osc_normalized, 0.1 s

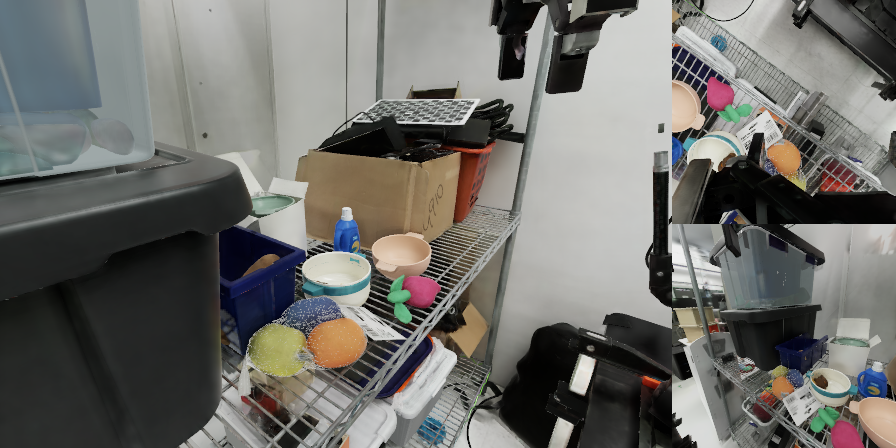R 440 6 360, 0 -16 -99, -65 75 -12, 84. Camera 344 340 360, 65 -67 -37, -72 -69 -1

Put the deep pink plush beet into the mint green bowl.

[0.047, -0.048, -0.056, 0.012, 0.002, 0.082, -1.00]
